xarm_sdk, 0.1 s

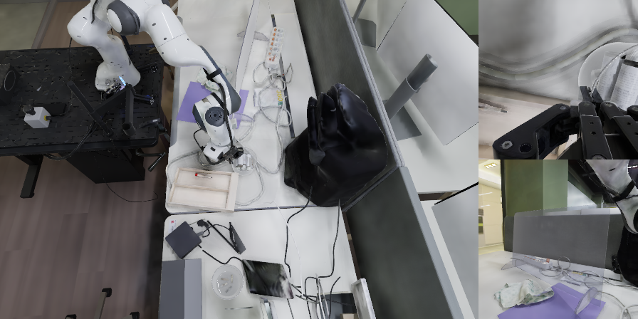R 510 -510 71, 12 1 -99, 99 5 12, 5. Camera 507 -1047 1150, 3 45 -89, 100 -7 0
arm.set_servo_cartesian([509.8, -509.8, 71.1, 172.8, -0.2, 92.9])
arm.set_gripper_position(48)

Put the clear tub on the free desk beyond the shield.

arm.set_servo_cartesian([498.8, -502.3, 120.3, 172.9, -0.2, 93.7])
arm.set_gripper_position(0)
